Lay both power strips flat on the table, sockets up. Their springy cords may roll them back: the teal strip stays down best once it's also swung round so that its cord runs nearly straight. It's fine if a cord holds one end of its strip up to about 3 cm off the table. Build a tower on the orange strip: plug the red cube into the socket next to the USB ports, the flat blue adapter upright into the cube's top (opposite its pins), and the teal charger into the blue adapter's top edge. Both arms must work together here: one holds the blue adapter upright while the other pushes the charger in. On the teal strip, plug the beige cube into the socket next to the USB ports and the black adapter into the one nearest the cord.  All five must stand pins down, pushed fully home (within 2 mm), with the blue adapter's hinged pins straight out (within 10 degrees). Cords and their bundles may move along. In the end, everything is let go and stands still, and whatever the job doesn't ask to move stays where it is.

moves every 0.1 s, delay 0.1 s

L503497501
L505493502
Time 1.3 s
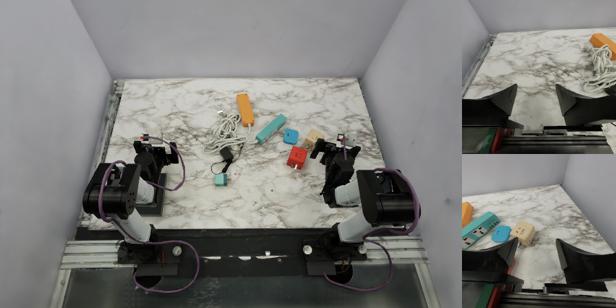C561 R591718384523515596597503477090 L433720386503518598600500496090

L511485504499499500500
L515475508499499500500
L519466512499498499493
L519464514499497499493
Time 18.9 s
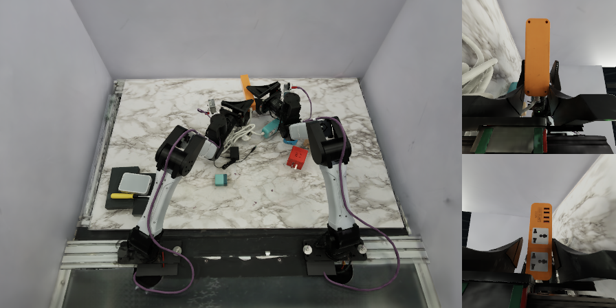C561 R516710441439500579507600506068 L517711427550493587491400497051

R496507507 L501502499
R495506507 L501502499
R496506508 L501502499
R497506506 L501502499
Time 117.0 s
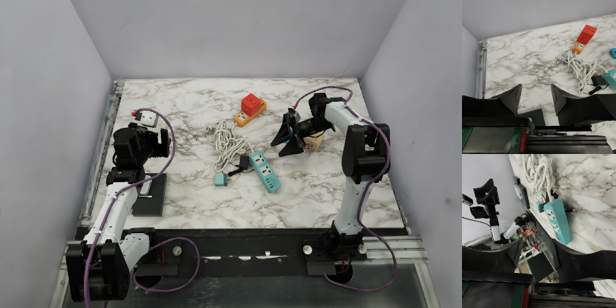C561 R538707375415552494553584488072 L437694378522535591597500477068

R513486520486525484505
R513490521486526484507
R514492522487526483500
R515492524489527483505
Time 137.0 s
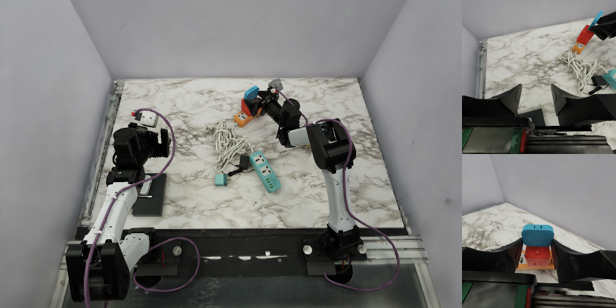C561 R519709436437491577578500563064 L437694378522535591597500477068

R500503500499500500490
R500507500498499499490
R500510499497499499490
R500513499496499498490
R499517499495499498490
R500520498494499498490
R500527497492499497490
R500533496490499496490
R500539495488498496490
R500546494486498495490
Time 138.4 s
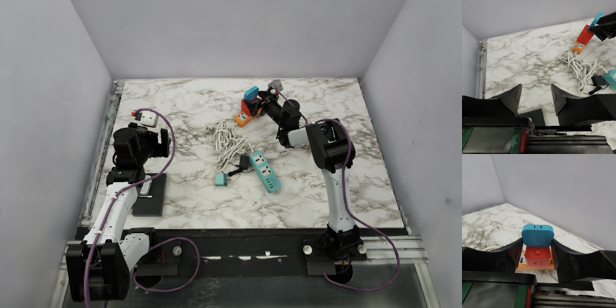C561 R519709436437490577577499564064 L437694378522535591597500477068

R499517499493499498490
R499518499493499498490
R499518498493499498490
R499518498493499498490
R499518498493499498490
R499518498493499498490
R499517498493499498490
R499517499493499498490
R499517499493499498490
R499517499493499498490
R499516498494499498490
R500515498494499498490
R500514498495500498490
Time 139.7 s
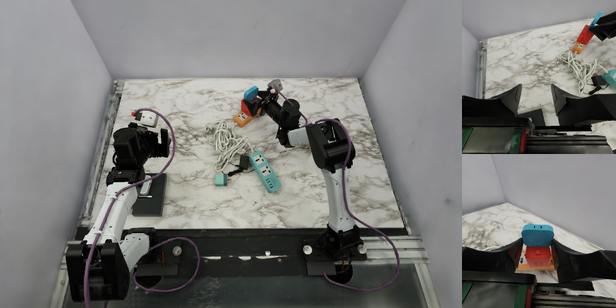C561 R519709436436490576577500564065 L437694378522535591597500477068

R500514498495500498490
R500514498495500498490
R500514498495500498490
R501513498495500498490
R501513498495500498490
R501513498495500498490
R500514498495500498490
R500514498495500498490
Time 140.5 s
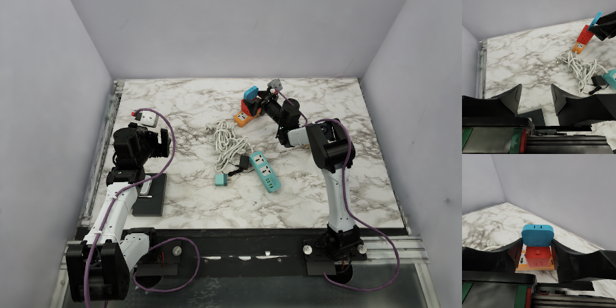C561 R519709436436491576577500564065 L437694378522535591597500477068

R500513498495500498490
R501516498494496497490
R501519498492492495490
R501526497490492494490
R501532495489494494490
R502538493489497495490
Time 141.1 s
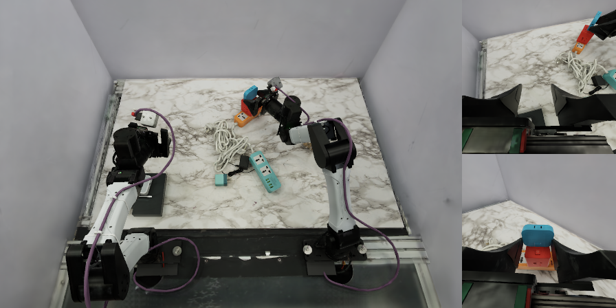C561 R518709437432494573573499569065 L437694378522535591597500477068

R503544492487499495490
R503544492487499495490
R503543492487499495490
R503529495491499497490
R502516497494499498490
R502516497494499498490
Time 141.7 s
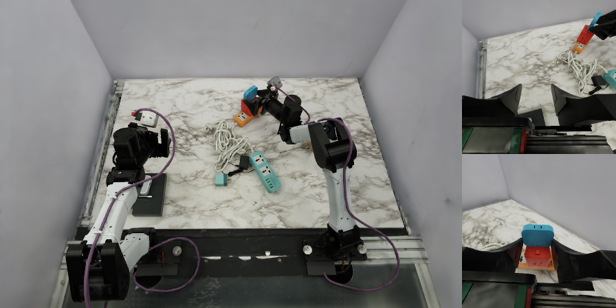C561 R518709436431494572572498569065 L437694378522535591597500477068

R502517497494500498490
R502517497494500498490
R502517497494500498490
R502517497494500498490
R502517497494500498490
R502517497494500498490
R502517497494500498490
R502517497494500498490
R502517497494500498490
R502517497494500498490
R502517497494500498490
R502517497494500498490
R502518497493500498490
R502519498492499498490
R503526497490499498490
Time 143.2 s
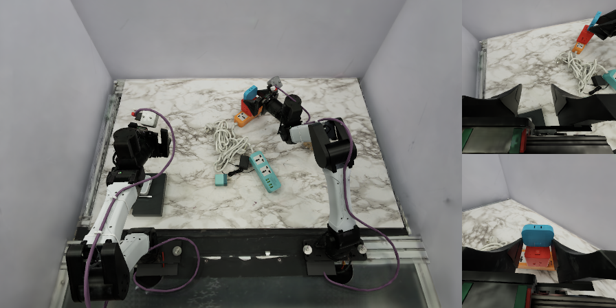C561 R518709436431494572572499569065 L437694378522535591597500477068

R503532495488499497490
R504539494487500497490
R504545492485500496490
R504545492485500496490
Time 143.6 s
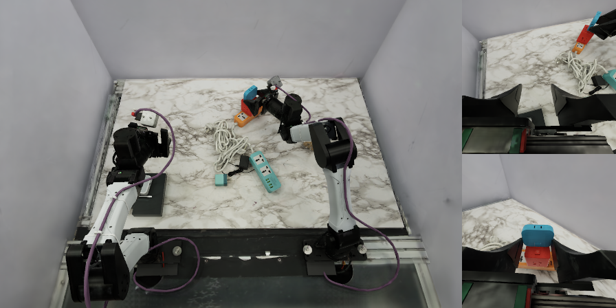C561 R518709437430495571571499570065 L437694378522535591597500477068

R504545493485500496490
R503530495490500497490
R502512498495501499490
R502512498495501499490
R502513498495501499490
R502513498495500499490
R502513498495500499490
R502513498495501499490
R502513498495501499490
R502513498495501499490
R502513498495501499490
R502513498495500499490
R502513498495501499490
R502513498495501499490
R502513498495501499490
R502513498495501499490
R501507499497500499490
R500501500499500500490
R500501500499500500526
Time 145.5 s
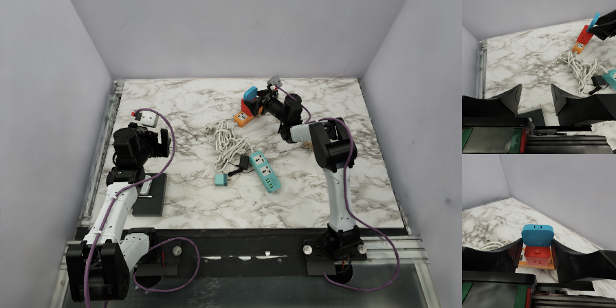C561 R518710437430496571571500570065 L437694378522535591597500477068

R500501500499500500526
R501501500499500500525
R501483502507501502500
R501463506514501504500
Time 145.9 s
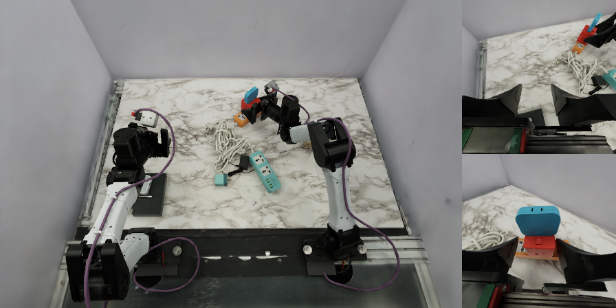C561 R518723434429512570570508570089 L437694378522535591597500477068

R500453508518501505500
R500452509518501505500
R504453502518500505500
R508454496518499505500
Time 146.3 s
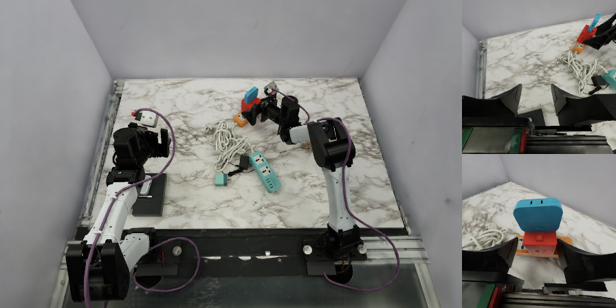C561 R518723434429511570570508571089 L437694378522535591597500477068

R509456493517499505500
R512454495516500504500
R513450500516501504500
R514450501516502504500
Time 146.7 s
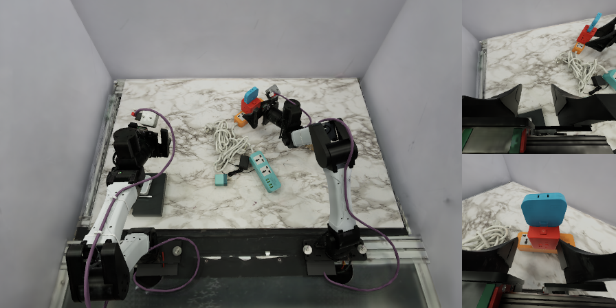C561 R520722430428511569570508571089 L437694378522535591597500477068

R513451502516502504500
R512455502516502504500
R512458502515502504500
R512459502515502504500
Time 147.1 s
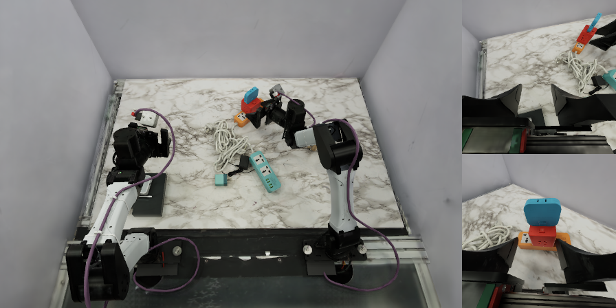C561 R523720428429509570570507571089 L437694378522535591597500477068

R510459503514501504500
R508458505515501504500
R506458506515501504500
R505460506514501503500
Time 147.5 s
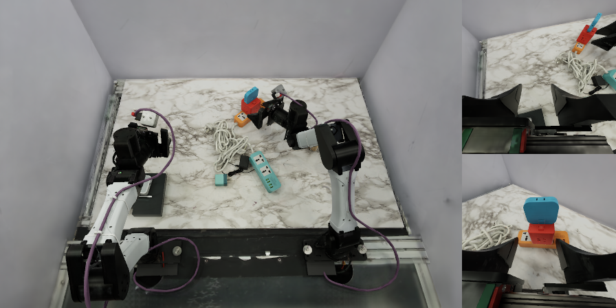C561 R524719428429509570570507571089 L437694378522535591597500477068

R505461505514501503500
R505462505514501503500
R504464505513501503500
R503472505511501503500
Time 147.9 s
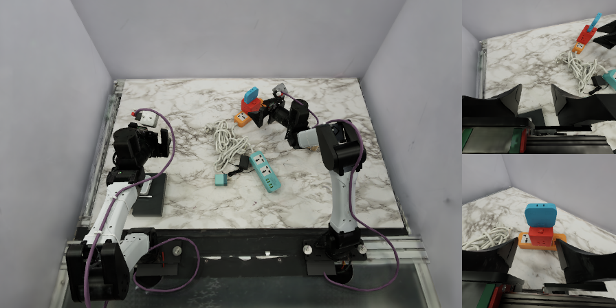C561 R525714428429504571571504571089 L437694378522535591597500477068

R501483503508500502500
R500492502505500501500
R500497501
hold
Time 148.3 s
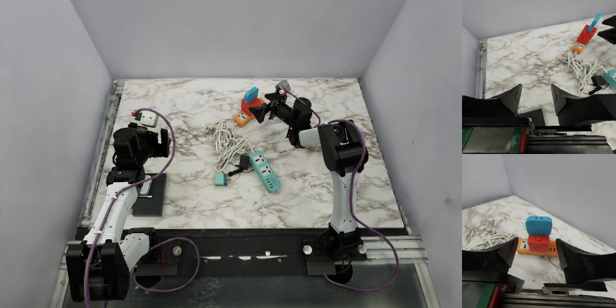C561 R525708429429497571571500571089 L437694378522535591597500477068

R500504500
R500505500
R500505500
R500505500
R500505500
R500505500
R500505500
R500505500
R498505496497499497500
R495504491496498494500
R491504483494496490491
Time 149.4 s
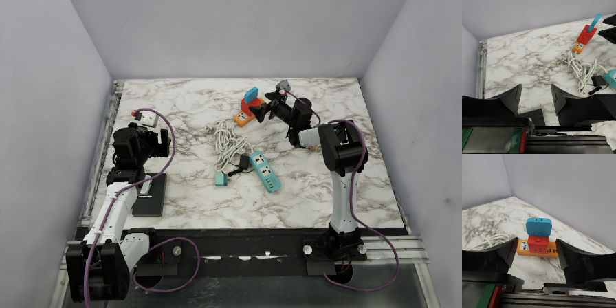C561 R525709429429499571571500571089 L437694378522535591597500477068

R486499476494494486491
R482491471495493484487
R479489469495492483493
R478496467493491482491
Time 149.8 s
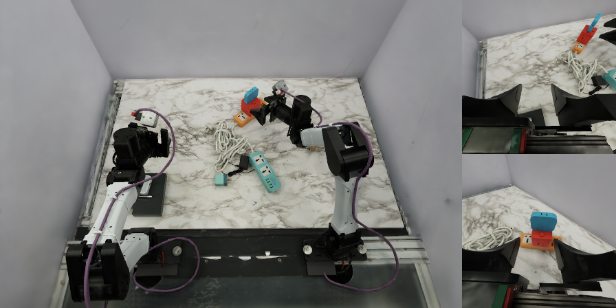C561 R523707424427510568568494573075 L437694378522535591597500477068

R481505467491492482495
R484511467490493481493
R485509468490493481500
R484505468491493480495
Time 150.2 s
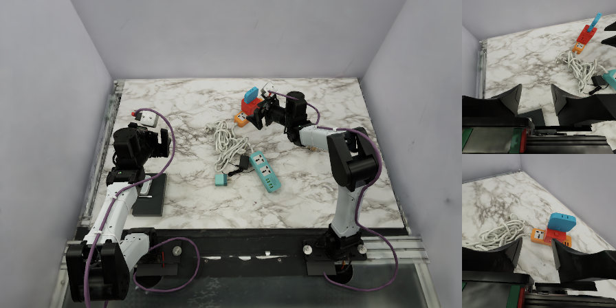C561 R518710414425528560560490579067 L437694378522535591597500477068

R484500469493493480500
R484496470494493480500
R484496469494492480500
R485498468493492479500
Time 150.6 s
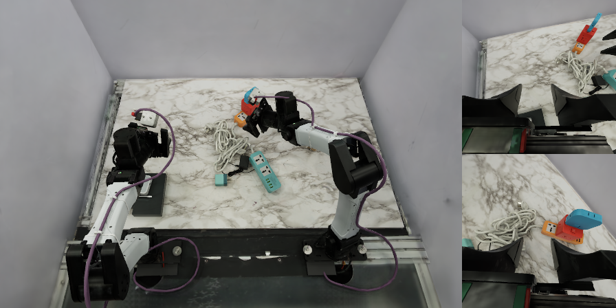C561 R513712405427546551551487585065 L437694378522535591597500477068

R485500466493492478500
R486502463492492477500
R486502461492492477500
R487502460491492476500
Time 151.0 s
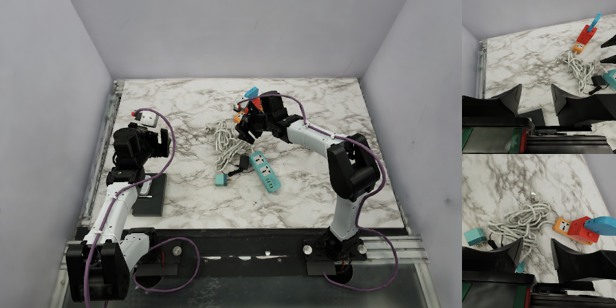C561 R507713396434563541540484590065 L437694378522535591597500477068

R488504460491492475500
R488509458490491474500
R489517457489491472500
R491526454487491470500
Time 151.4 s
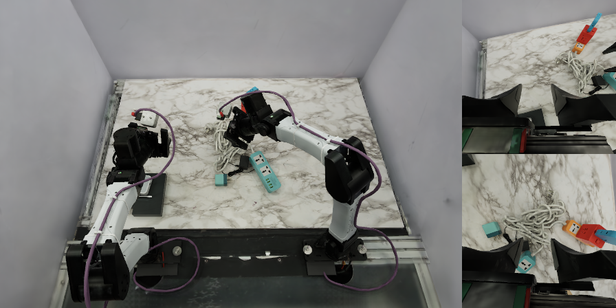C561 R500711386443576532528482594065 L437694378522535591597500477068

R493528453486492469500
R495526453487492469500
R496523453488492470500
R498522453488492470500
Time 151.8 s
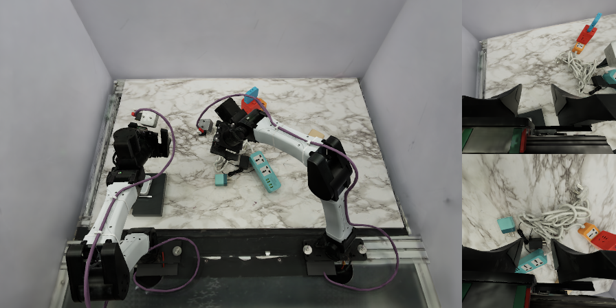C561 R493717374461590518515486598065 L437694378522535591597500477068

R500521456489492472500
R504518464490494476500
R507516468491496479500
R508512472493497481500
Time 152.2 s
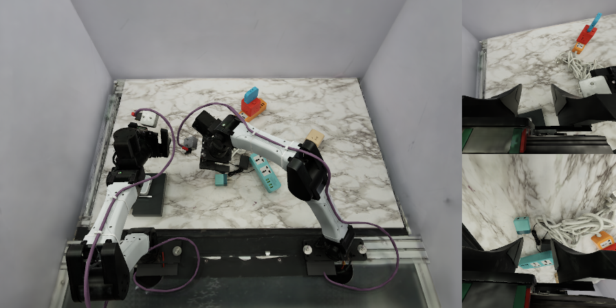C561 R488722364478597508503493600065 L437694378522535591597500477068

R507510477494498483500
R506509478495498485500
R506508480495498486500
R506507481495499488500
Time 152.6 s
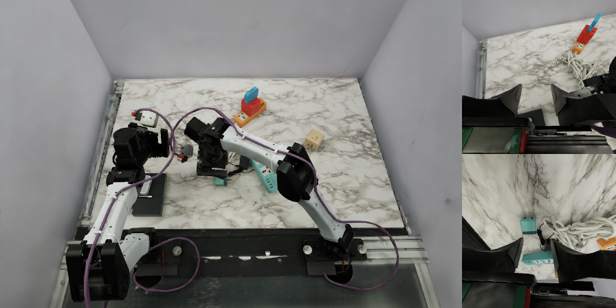C561 R488725361488599504500496600065 L437694378522535591597500477068

R506505483496499489500
R506505483496500489500
R506505483496500489500
R505506484496500490500
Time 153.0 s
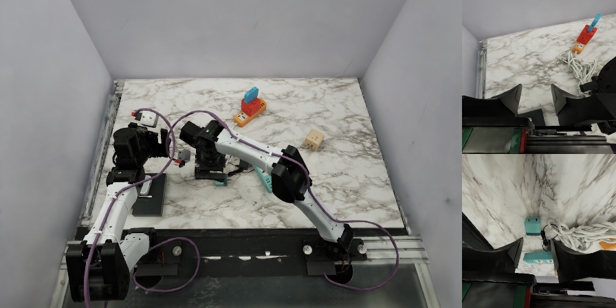C561 R487726359492600502498497600065 L437694378522535591597500477068

R507505485496500491500
R508504487497501492500
R508502489498501493500
R507501490498501494500
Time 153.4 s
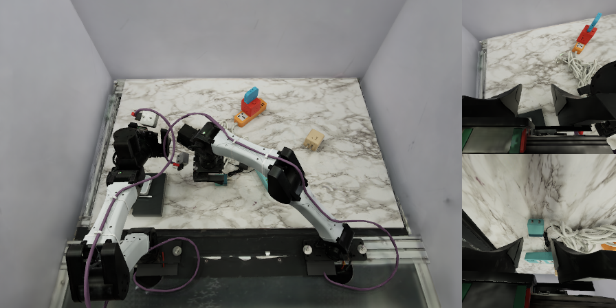C561 R487727357494600501497499600065 L437694378522535591597500477068

R506501491498501494500
R506501491498501494500
R506502492499501495500
R506502493499501496500
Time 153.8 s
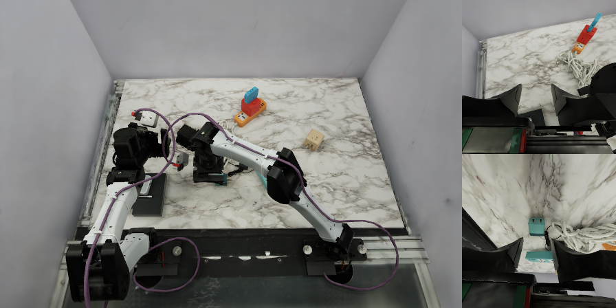C561 R487727356497600500497500600065 L437694378522535591597500477068

R505502496499501497500
R504502498
R503502499
R501502500
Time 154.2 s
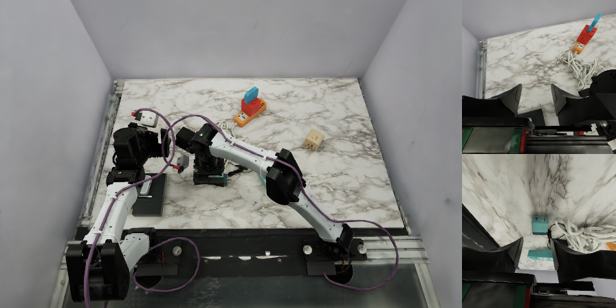C561 R488726355500600499498501600065 L437694378522535591597500477068

R500502501
R500502501
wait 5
R500509502
R501516504
R501515504
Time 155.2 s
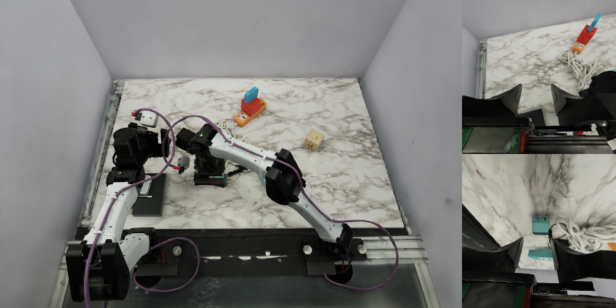C561 R490729354502600498498502600065 L437694378522535591597500477068

R497514506
R495511507502501503500
R495512507502500503500
R497509506502500503500
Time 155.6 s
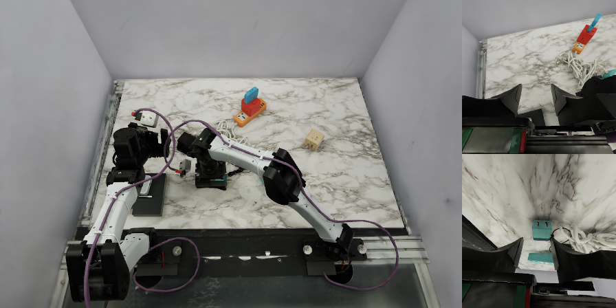C561 R490733354502600498498502600065 L437694378522535591597500477068

R496508506502500503500
R496507506502500503500
R495505507502501503500
R496506507502501503500
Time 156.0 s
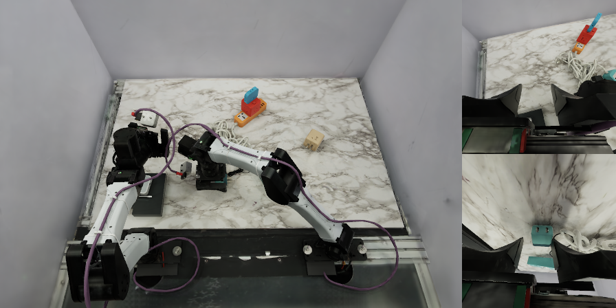C561 R490736354502600498498502600065 L437694378522535591597500477068

R497506506
R498505505
R498502506
R497499506501500502460
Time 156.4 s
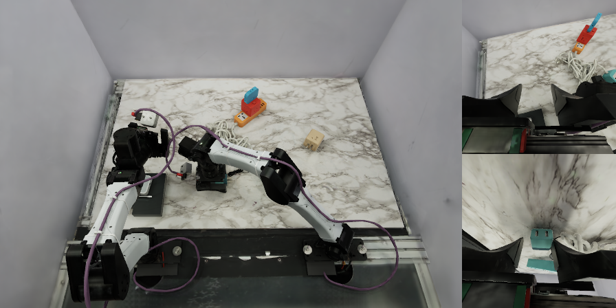C561 R489738354502600498498502600065 L437694378522535591597500477068

R498499506501500502460
R498499505501500502460
R498499505501500502461
R498499505501500502460
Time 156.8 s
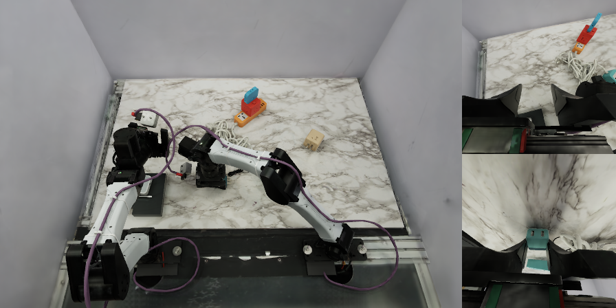C561 R489738354501600498498502600041 L437694378522535591597500477068

R498499505501500502460
R498499505
R498499505
R498499505
R498499504
R498499504
R499499502
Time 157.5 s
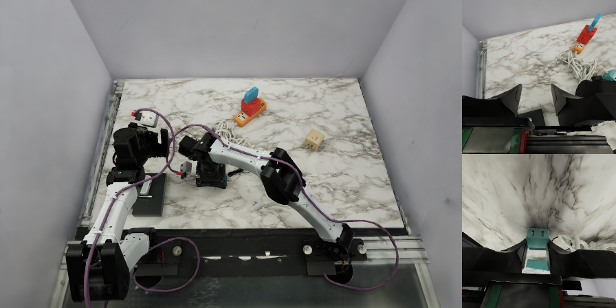C561 R489738355500600499498501600041 L437694378522535591597500477068

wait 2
R499492500
R499484500
R501470505501501502490
R502456509502502505490
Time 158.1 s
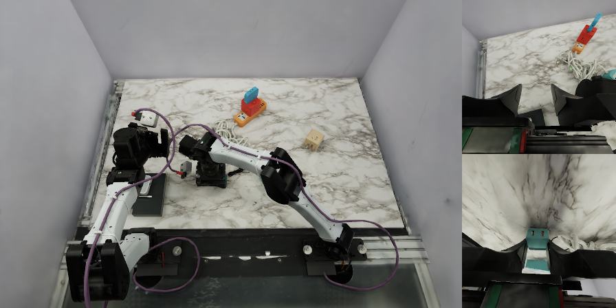C561 R489738356500600500498500600041 L437694378522535591597500477068

R504455509502503505490
R510452513503504508490
R513447518505505512490
R511449517505505513490
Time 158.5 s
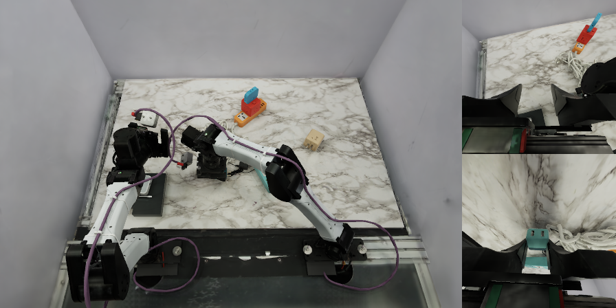C561 R490731362494600503502497600041 L437694378522535591597500477068

R511450522506506517490
R507455524507506519490
R504466517505504516490
R503464521507505518490
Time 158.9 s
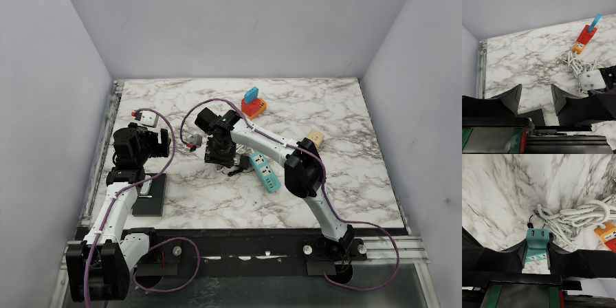C561 R496720371481598511511491599041 L437694378522535591597500477068

R501462525508505520490
R500466519507504518490
R501461525508505520490
R500459528509506522490
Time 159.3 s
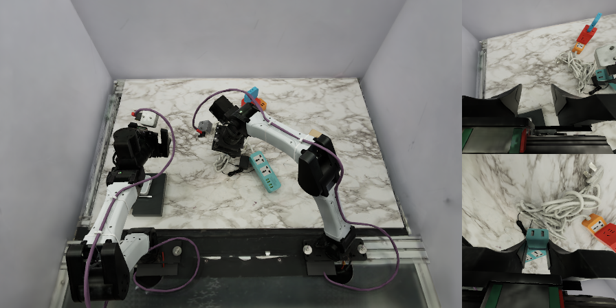C561 R500715379469593519520487597041 L437694378522535591597500477068

R498465520507504519490
R499463524508505520490 L509501506501502500500
R499460527509505522490 L518503512501504499500
R496465519508503519490 L518503513501504499500
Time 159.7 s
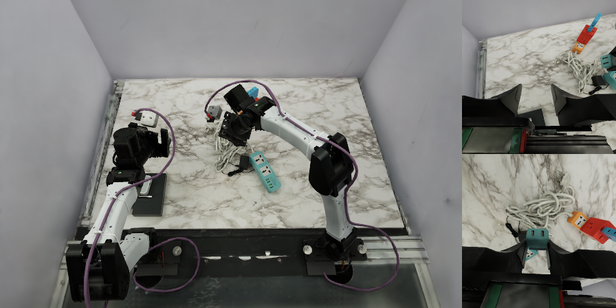C561 R503710388458586528528483595041 L439695379523536591597500475068

R497464520508504520490 L526502519503506498500
R496463520508504520490 L529497524505507498500
R495463520508504521490 L536496529507508497500
R498460524509505522490 L539494532507509497493
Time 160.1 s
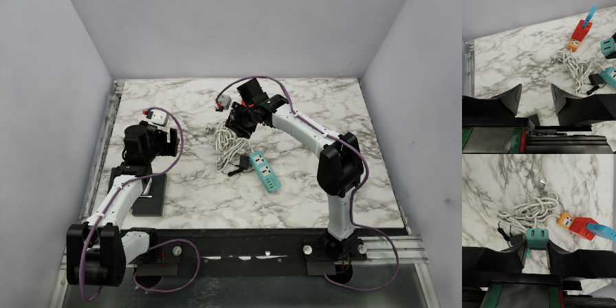C561 R506706395449579535535481592041 L447701383530539587595499468068

R498458527509506523490 L540488535510508496493
R497458525509506523490 L537483535511508496495
R496456525509505523490 L538484535511508496500
R496457524510505523490 L539485534510508496500
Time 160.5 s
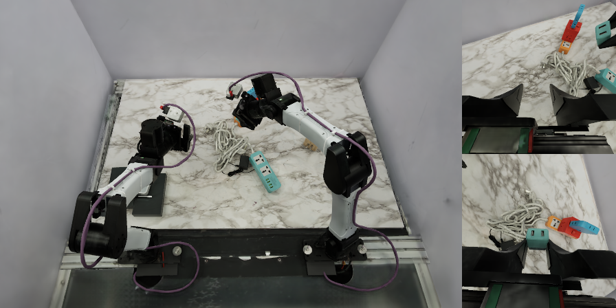C561 R510702404442568545545481587041 L458704391539536585591498459062

R496456523510505523490 L539486533509509496500
R497456523510505523490 L541487532509509495494
R497454524510505523490 L541488532508509495494
R496454524510504523490 L542489530508510495495
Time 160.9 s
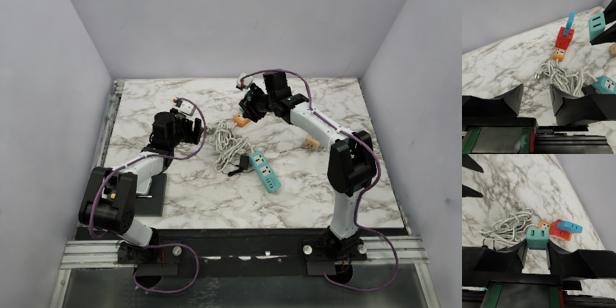C561 R513698413436556553554483583041 L468705400545532583588499453057

R497455523511504522490 L545490529508512495500
R497457522510504522490 L545491529508512495500
R497461521510503521490 L546491528507512495500
R497462521510503521490 L547492528507513495494
